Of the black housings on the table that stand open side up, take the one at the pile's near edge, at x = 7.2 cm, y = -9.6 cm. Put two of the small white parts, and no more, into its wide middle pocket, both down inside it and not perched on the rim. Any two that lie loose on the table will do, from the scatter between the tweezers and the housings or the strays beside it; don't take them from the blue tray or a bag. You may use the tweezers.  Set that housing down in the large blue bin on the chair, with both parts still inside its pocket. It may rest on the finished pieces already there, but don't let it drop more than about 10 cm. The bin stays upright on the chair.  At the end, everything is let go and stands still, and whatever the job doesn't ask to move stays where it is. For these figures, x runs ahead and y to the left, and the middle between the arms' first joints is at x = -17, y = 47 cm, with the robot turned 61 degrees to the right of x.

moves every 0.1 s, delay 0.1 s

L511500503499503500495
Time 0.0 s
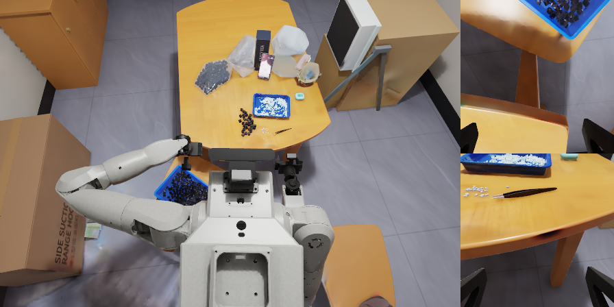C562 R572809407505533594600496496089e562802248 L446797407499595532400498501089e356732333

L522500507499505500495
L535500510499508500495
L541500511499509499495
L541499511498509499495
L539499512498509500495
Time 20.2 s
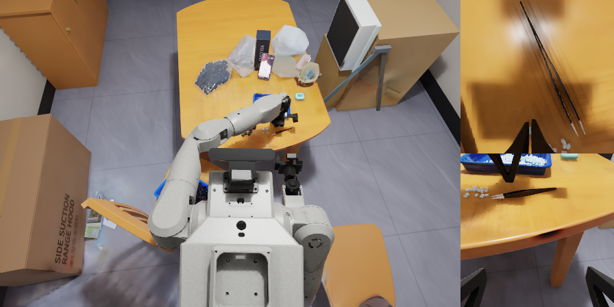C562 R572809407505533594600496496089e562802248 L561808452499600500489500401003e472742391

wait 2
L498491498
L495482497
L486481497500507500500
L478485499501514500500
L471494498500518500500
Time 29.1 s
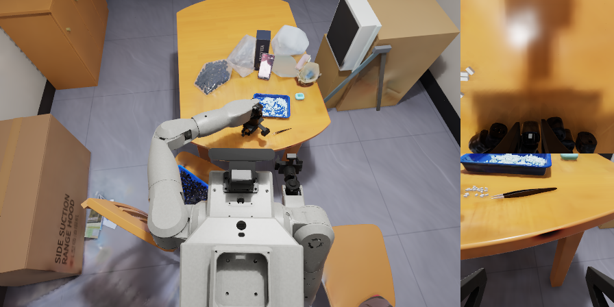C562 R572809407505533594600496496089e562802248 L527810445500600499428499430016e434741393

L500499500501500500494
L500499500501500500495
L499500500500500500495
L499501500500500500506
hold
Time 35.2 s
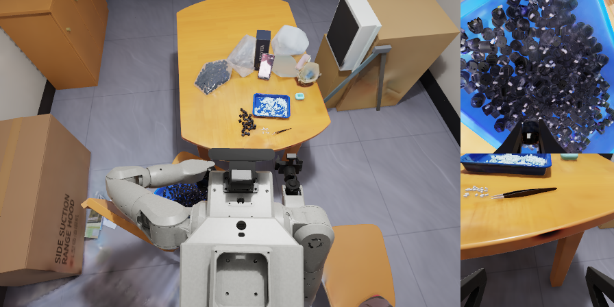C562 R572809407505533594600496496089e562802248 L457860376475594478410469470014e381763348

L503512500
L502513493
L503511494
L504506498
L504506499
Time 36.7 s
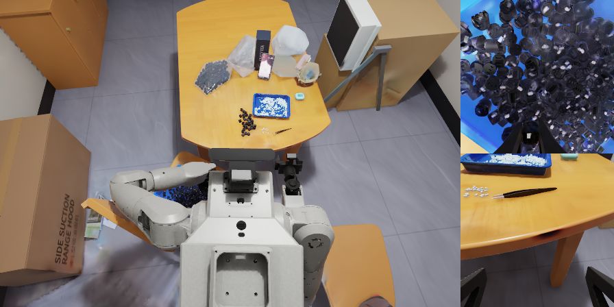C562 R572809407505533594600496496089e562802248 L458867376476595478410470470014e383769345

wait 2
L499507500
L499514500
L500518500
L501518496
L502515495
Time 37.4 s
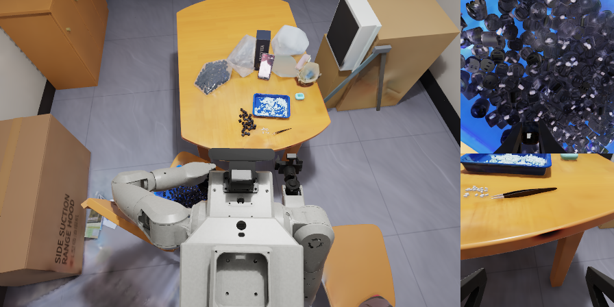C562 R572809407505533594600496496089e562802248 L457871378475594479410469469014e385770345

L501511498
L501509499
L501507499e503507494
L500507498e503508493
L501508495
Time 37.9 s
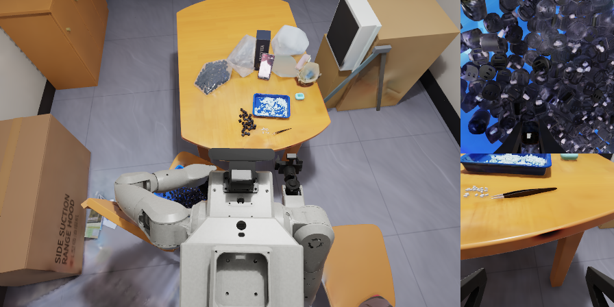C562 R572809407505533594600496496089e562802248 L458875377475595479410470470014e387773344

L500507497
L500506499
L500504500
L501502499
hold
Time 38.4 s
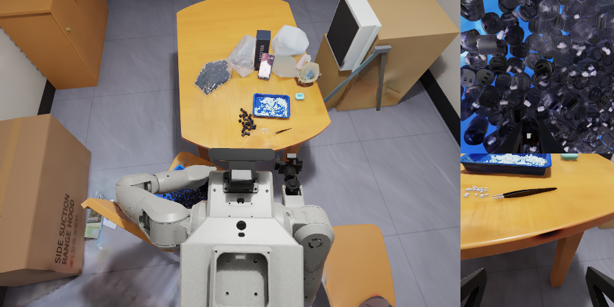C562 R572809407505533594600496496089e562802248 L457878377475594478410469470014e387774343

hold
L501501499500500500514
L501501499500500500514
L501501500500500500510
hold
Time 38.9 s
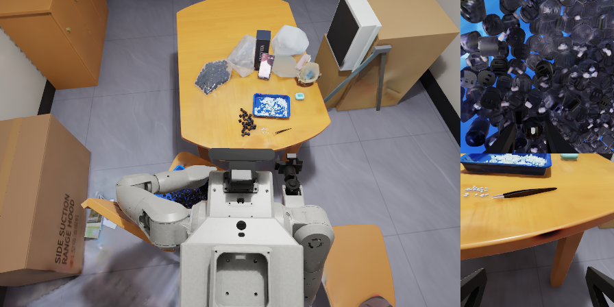C562 R572809407505533594600496496089e562802248 L458878377475594478410469470026e388774343

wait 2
L500492500
L500485500
L503473503
L503464506
L505461511
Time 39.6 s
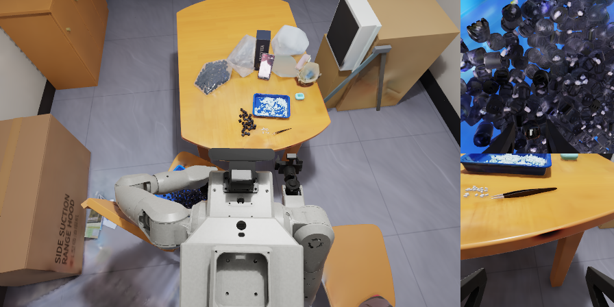C562 R572809407505533594600496496089e562802248 L459873374475594476409469472026e387773343

L506462515
L505470511
L504477507e495485512
L501487504e496488510
L498492506
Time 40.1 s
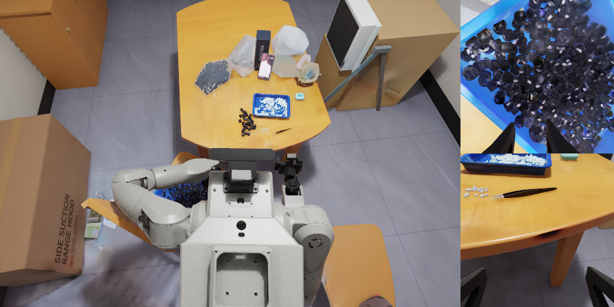C562 R572809407505533594600496496089e562802248 L463859378475594477409469471026e385769347

L497496506
L497499501
L498499501
hold
hold
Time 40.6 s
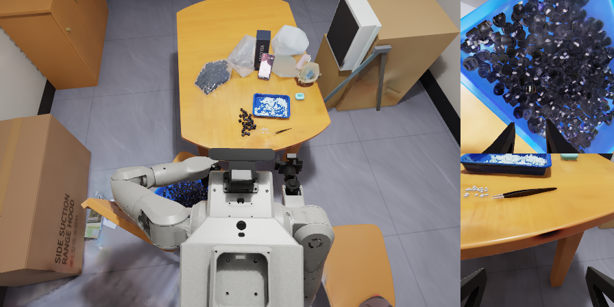C562 R572809407505533594600496496089e562802248 L462857380475594478410469470026e384767349

hold
hold
hold
hold
hold
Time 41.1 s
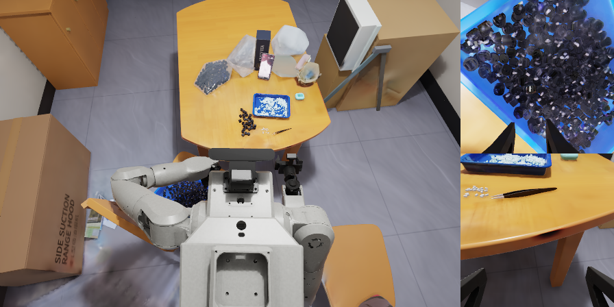C562 R572809407505533594600496496089e562802248 L462857380475594478410469470026e384767349

hold
hold
hold
hold
hold
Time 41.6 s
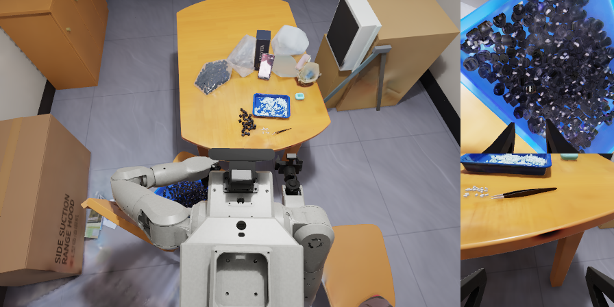C562 R572809407505533594600496496089e562802248 L462857380475594478410469470026e384767349

done
